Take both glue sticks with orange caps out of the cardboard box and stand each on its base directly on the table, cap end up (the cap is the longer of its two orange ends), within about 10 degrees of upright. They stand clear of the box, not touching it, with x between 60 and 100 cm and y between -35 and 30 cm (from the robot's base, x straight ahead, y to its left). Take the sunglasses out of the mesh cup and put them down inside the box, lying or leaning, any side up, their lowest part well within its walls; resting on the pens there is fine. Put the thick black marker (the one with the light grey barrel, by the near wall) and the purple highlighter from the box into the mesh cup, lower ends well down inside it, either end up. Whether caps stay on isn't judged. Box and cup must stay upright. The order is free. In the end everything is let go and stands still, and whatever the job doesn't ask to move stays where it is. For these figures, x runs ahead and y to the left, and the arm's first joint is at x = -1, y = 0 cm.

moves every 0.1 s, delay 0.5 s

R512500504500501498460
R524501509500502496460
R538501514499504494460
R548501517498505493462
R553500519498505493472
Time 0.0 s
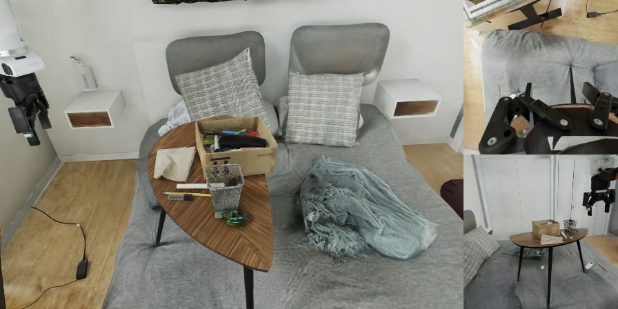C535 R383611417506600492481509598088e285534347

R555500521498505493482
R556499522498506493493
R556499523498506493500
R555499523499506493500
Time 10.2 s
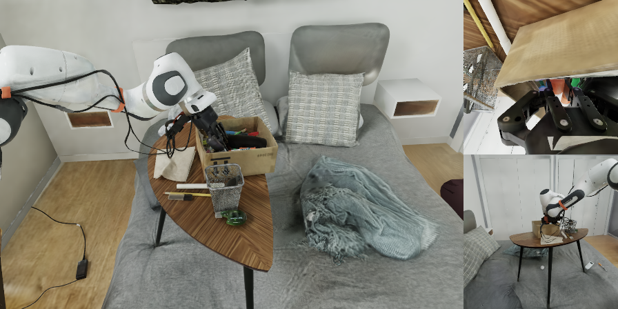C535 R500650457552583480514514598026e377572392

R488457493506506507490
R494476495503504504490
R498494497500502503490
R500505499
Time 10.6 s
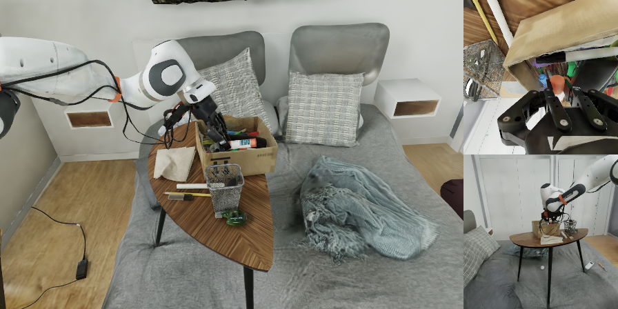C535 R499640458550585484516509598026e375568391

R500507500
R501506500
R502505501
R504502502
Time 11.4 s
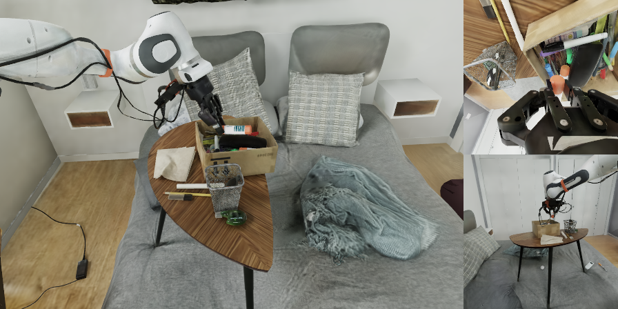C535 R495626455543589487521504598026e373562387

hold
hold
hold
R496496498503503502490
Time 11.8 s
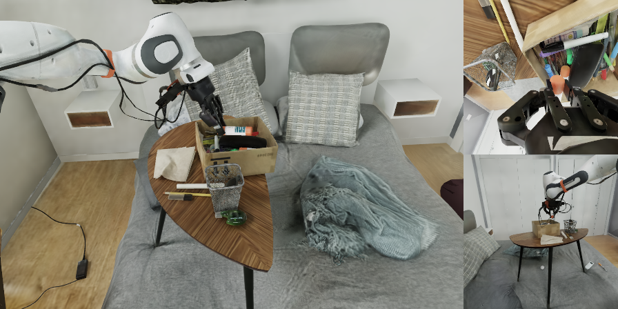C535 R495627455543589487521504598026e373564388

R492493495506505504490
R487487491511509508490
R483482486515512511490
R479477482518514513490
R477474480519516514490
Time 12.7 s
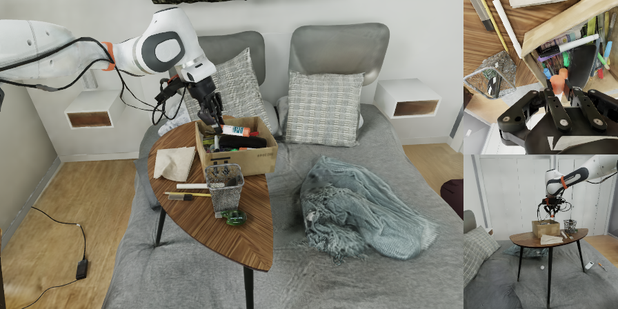C535 R493625455534594494528496596026e374563386

R471487474517518515490
R471489471517518515490
R472492468516518515490
R472494466516518515490
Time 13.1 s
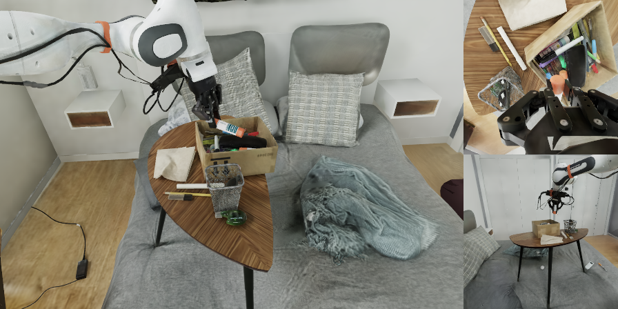C535 R489617451520597510541482589026e374559378

R473496465516518516490
R474498464516519516490
R475500462515519516490
R475502460515518515490
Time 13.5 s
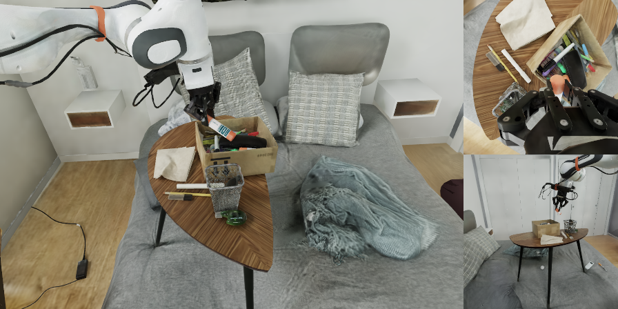C535 R484612446508596527556473578026e372554370

R475504460515518515490
R475505459515517515490
R475506459515517515490
R475506458515517515490
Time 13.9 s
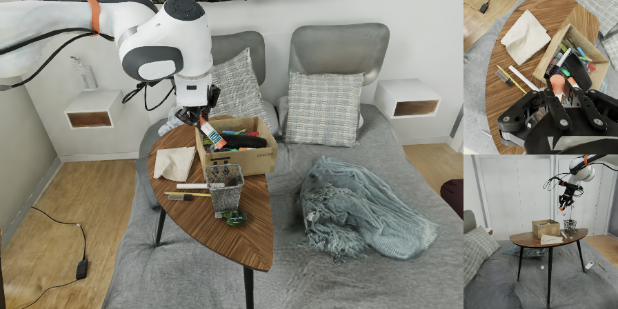C535 R480610436497588547572469562026e369549361

R475508460515517516490
R476510461515517516490
R477517464515517516490
R478524467515517516490
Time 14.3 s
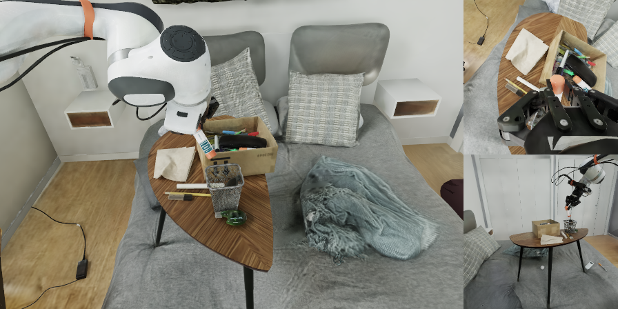C535 R477609427493577564585471544026e365546353

R481536473514516516490
R483546478513515516490
R486543484510512513490
R491548489509512512490
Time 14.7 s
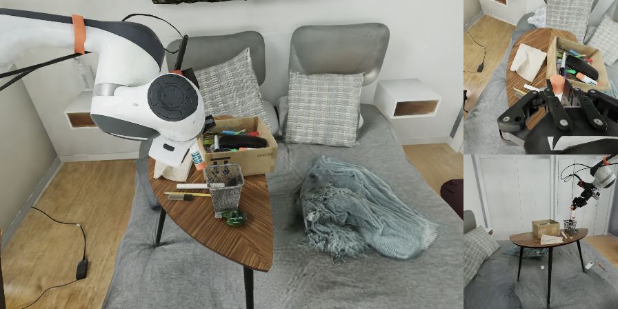C535 R474610418492564576593476529026e362544348

R495549491508512511490
R498550492507512510490
R498547491505511510490
R498542491503509508490
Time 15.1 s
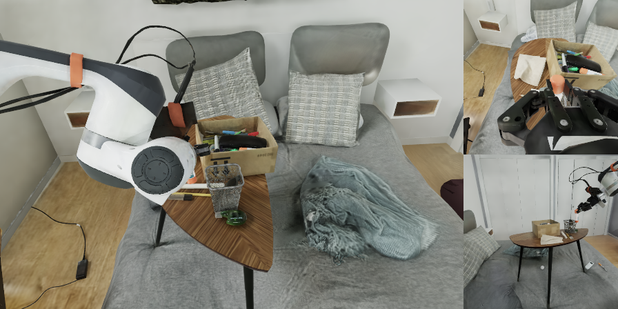C535 R471617412494549587598486514026e362544343

R498536491501508506490
R498530491499506505490
R497526492498506504490
R497524492498505504490
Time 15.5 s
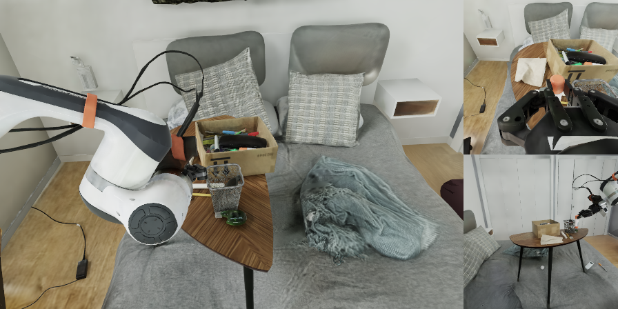C535 R470628411497538592600494506026e365548340

R497522492498505504490
R496522492497505504490
R497522491497505503490
R497522492496505503490
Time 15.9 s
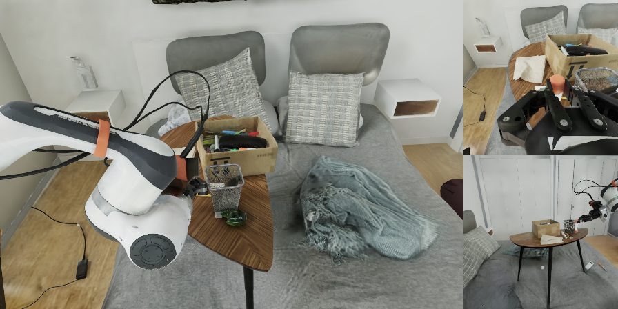C535 R471636411499534594600498502026e369551337

R496520492496505503490
R496517492496504503490
R495515492496504503490
R495514492496504503490
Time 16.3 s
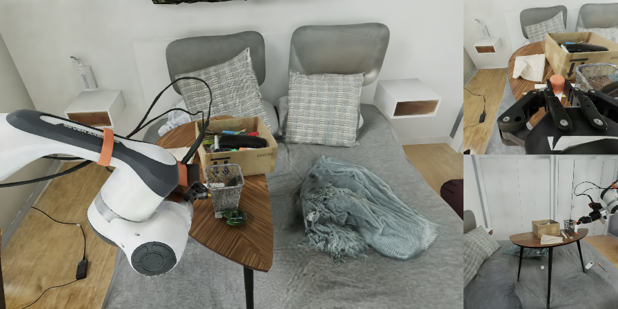C535 R471639411499533595600498502026e370553337

R496514492496504503519
R496514492496504503519
R495512493497504503518
R495507496498503503508
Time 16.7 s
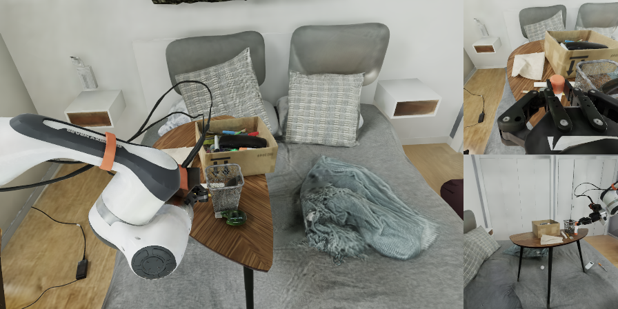C535 R471640411499533595600498501026e370553336

R496502498498502502500
R497498499
R498496499
R499496500
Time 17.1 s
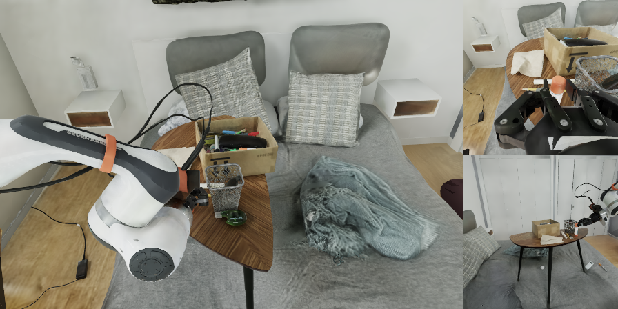C535 R471643409501534594600499499045e370553336

R499498500
hold
hold
R501502501
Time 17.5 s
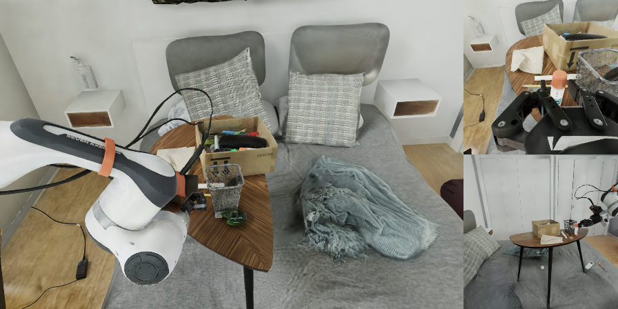C535 R470644409502535594600500498045e370553337

R501502501
R501501501
R502501501
R502501501
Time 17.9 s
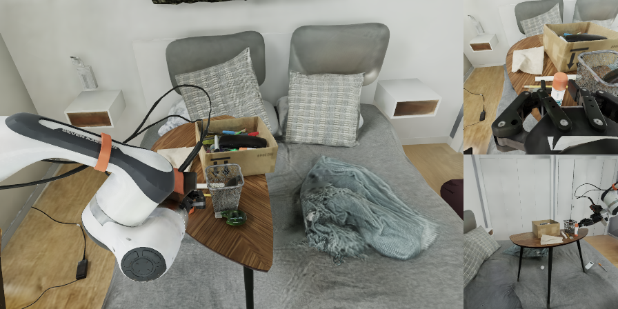C535 R470643409502536593600501497045e369552337

R502501501
hold
hold
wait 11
R499488498
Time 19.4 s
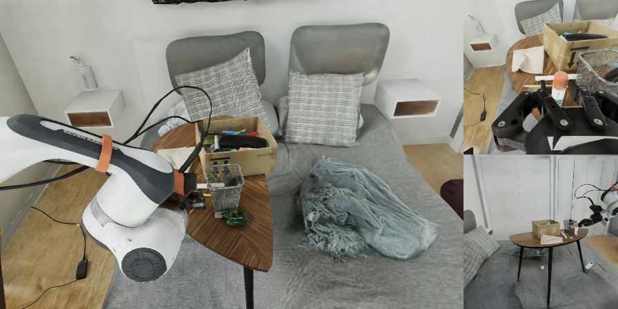C535 R470644409502536593600501497045e369552337

R499477495
R501464498496497496484
R502453502492494493484
R502456510487490489488
R502465517483488487500
R502477522480486485500
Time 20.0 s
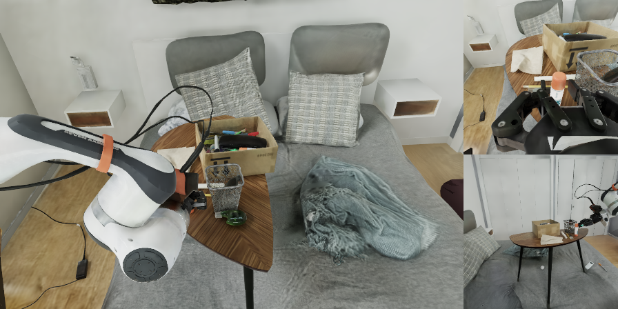C535 R471643409503536593600501497045e369552337

R505486522479487484500
R509492520479488484500
R511493518479488484500
R512493516479488483500
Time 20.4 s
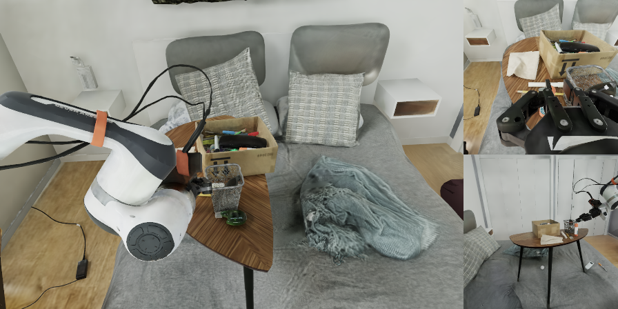C535 R475631411502543590600491503028e367549341

R514493515479489483500
R515494516480489483500
R515495516480489483500
R516497516480488483500
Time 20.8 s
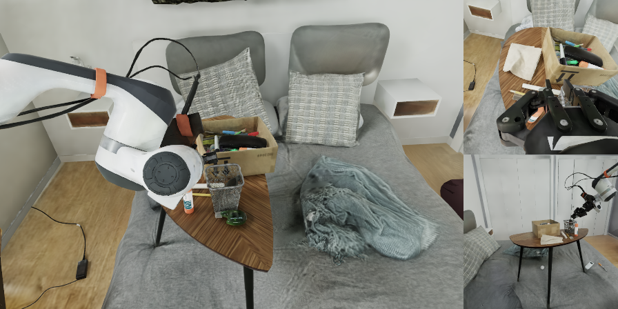C535 R477627419499557582596478517028e366547346

R517499516479488483500
R519502516480488483500
R521504517480489483500
R523507518480489483500
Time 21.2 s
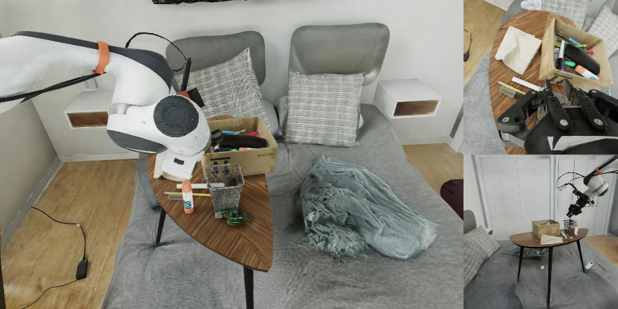C535 R482624427502573569587465534028e367547354

R524509518480488483500
R525512519481488483500
R527513519481488483500
R528515518481488482500
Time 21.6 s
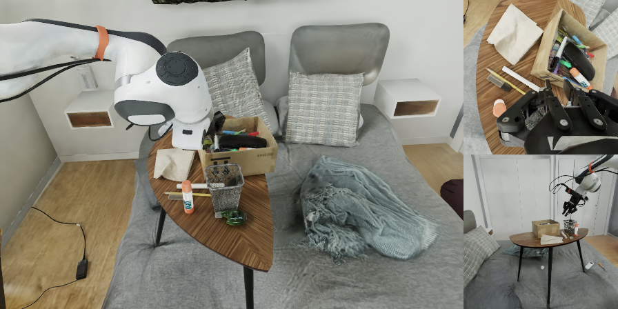C535 R485622433507583556577460550028e367548359

R528516518480488482500
R528517519480488482500
R528518519480489483500
R529518520480489483500
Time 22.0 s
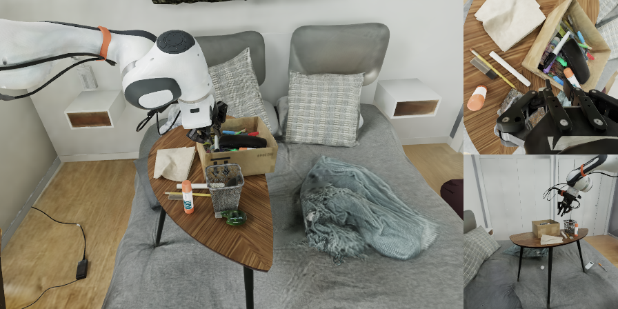C535 R490624441517590541563458566028e369551367

R530518519480489482500
R532521518481488482500
R531521515482489484500
R527519508486492487500
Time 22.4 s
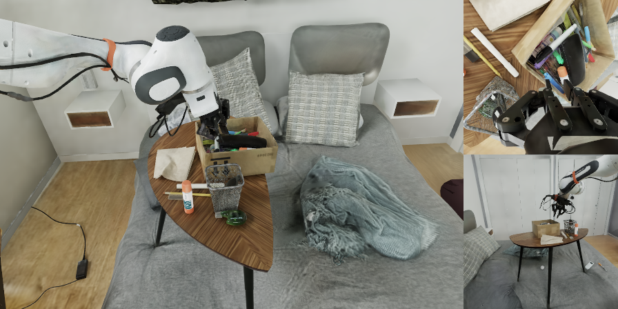C535 R496628449529592527547462580028e372555375

R524518503488494490500
R522516498490495491500
R520514496491496492500
R518513495493496493500
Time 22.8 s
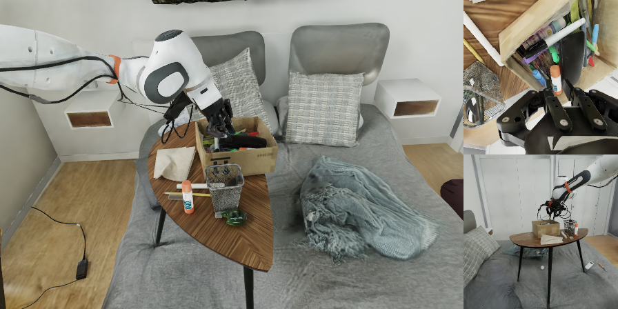C535 R502633458544589514529472591028e374562384

R515512495494497495500
R514511494494497495500
R513511493494497495500
R513511494494497495500
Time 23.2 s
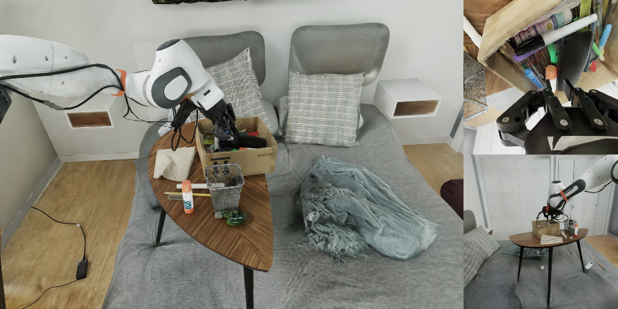C535 R506638462551586508522478595028e376568389

R511510494494498496500
R510508493495499497500
R509505492496499498500
R508503491497500498500
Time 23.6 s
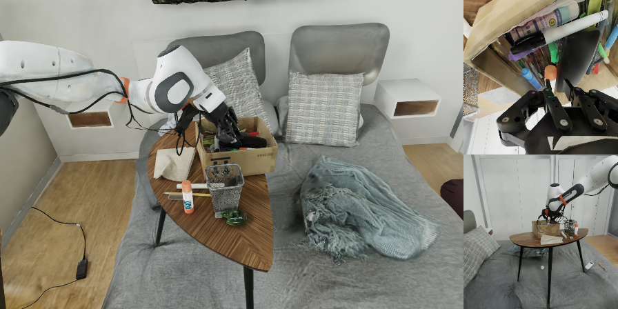C535 R508641462554584507519480596028e377571391

R508503490497500499500
R507503489
R505504491
R503503493
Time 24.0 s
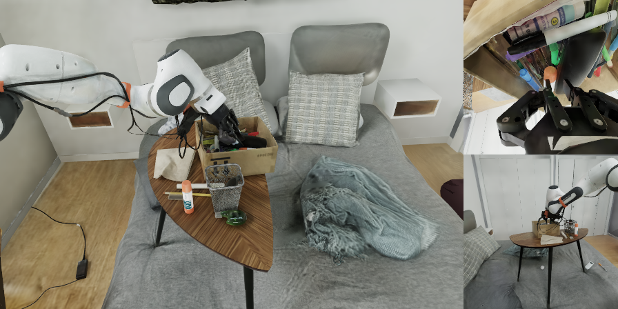C535 R510643463556583506516483597028e377572392

R502502496
R501500498
R499500499
hold
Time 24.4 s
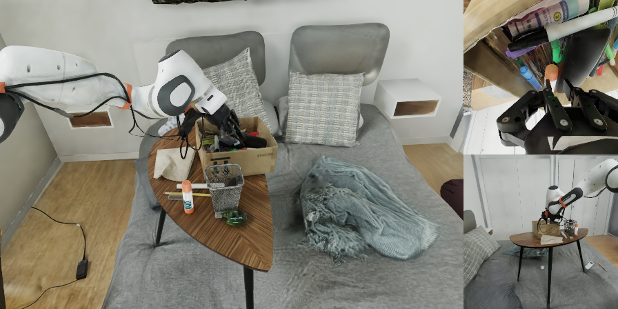C535 R511643462557582504516484597028e377573393

R498500500
R498500500
R498500500
hold
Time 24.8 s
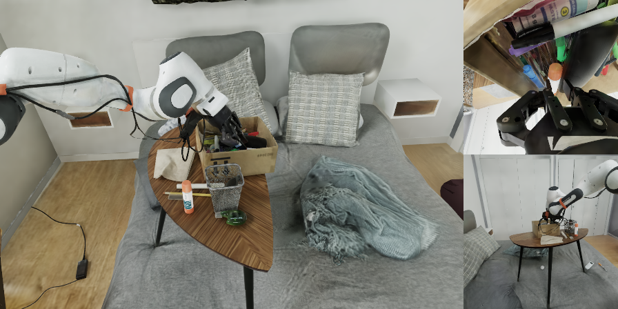C535 R512643461557582503516485598028e378574392

hold
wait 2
R499503499
R498506498
R498508498
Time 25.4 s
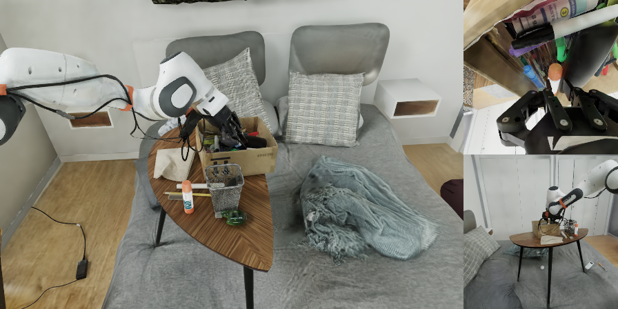C535 R512644461557582503516485597028e378574392

R498510498
R498511498
R498510499
R498508499499499500500
R498505499497499500500
R498504499493497500500
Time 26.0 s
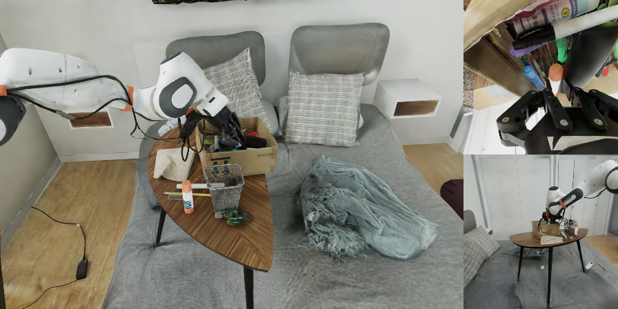C535 R512644461556582503516485597028e378574392

R498503498489495501500
R499501499486493501500
R500501500484492502500
R502501501485490501500
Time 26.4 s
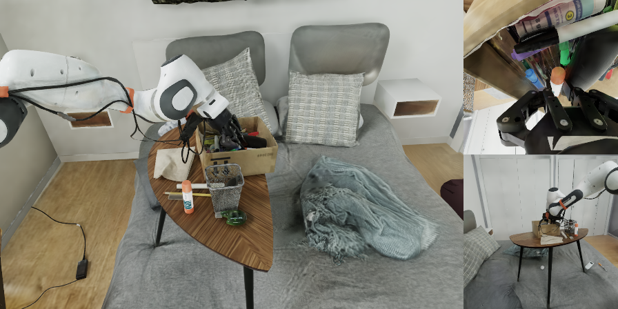C535 R512646460556583502516486598028e378575392

R503501501486489500500
R504502501489489499500
R504502500492489499500
R503503500495491499500
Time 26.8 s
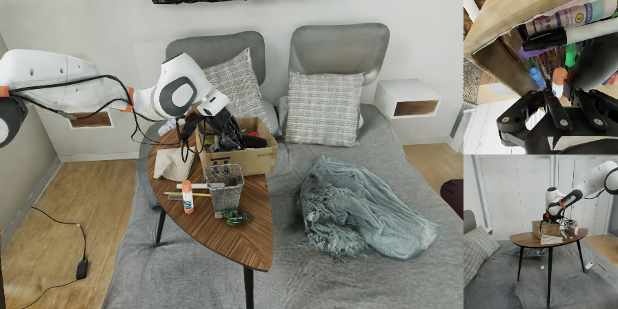C535 R511646459555584497512496599028e378575393

R502503500497493499500
R502503500498495499500
R502503500499496499500
R502503501500497499500
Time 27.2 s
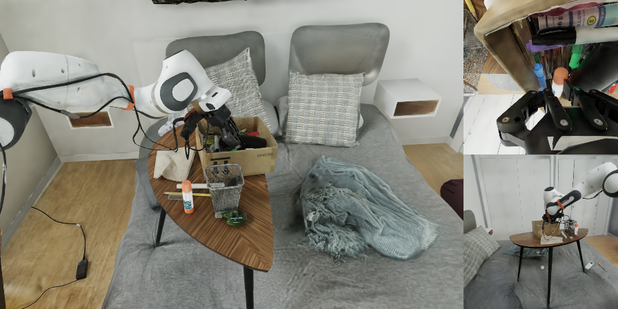C535 R511645459555583492503508600028e378577395

R502503501
R501503501
R501503501
R500503500
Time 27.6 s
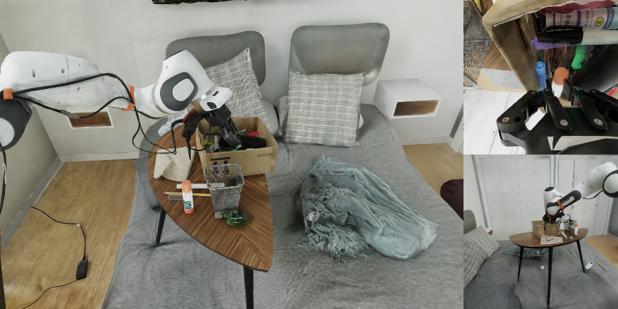C535 R511645458555583491498512599028e378578395

R499502499
R499502499
R499501498
R498501498
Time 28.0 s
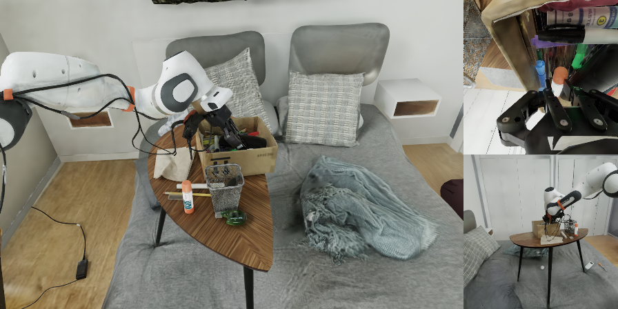C535 R512646459556583493496511599028e379578394

R498501498
R498501498
R498501498
R498501498
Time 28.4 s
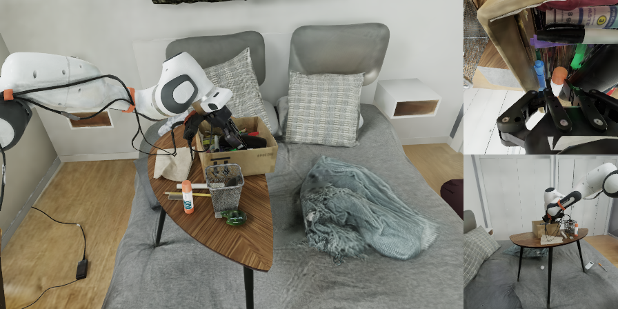C535 R512646459556582494495511599028e379578394

R498502502
R498503505
R498506505
R498509505
R499509504
R499510503
R499510501
R500513501
R500515500
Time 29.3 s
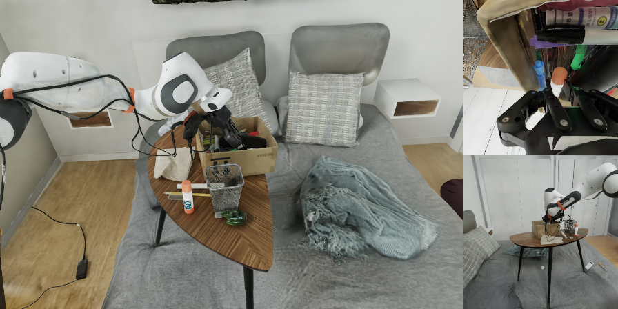C535 R512646459557582493495512599028e378578395

R500514500
R500514499
R500513499
R500513499
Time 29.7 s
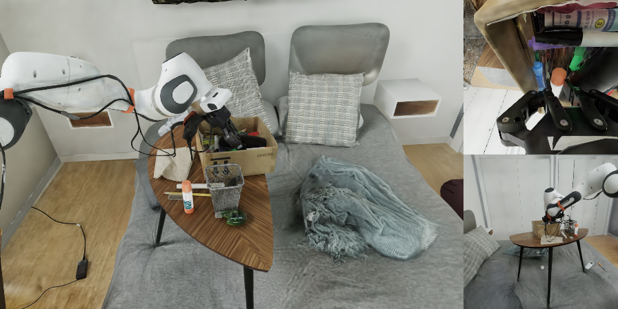C535 R511646460557582493494512599028e378578395

R500513499
R500513499
R500513499
R500513499
R500513499
R500513499
R500513499
R500513499
R500513499
R499507499
R499501499
R499501498
R498501497
R498501495
R498501494
R498501495
R498501496
R498501496
R498501496
R498501498
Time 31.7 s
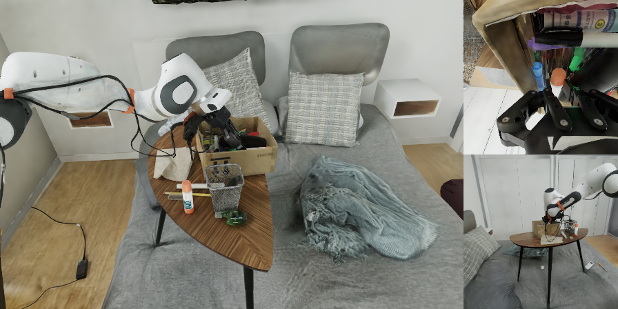C535 R511647460557582494494512599028e378577395

R499500500
R499500501
R499500503
R499500503
R499500503
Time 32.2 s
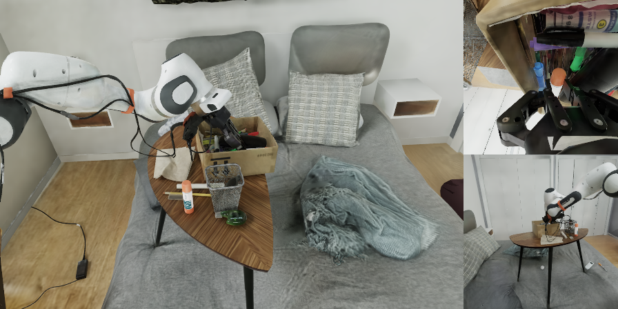C535 R511646459557582493494512599028e378577395

R499500503
R499500503
R499500502
R499500502
R499500503
R500500503
R501500503
R502500503
R504498504
R504495505
